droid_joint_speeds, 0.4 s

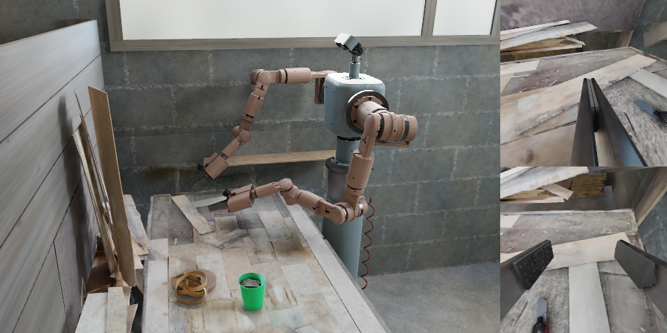R joints 0 101 94 66 -6 -26 7, 667 -118 88, 74 23 -63, 20 -97 -12, 82. L joints -96 -101 150 -77 63 52 -73, 588 59 60, 91 -18 -36, -19 -98 0, 0. Camera 600 1777 870, -9 -93 -34, -100 10 0

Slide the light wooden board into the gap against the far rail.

[-0.51, -0.01, -0.07, -0.11, 0.43, -0.86, -0.41, 0.00, 0.00, 0.00, 0.00, 0.00, 0.00, 0.00, 0.00, 1.00]
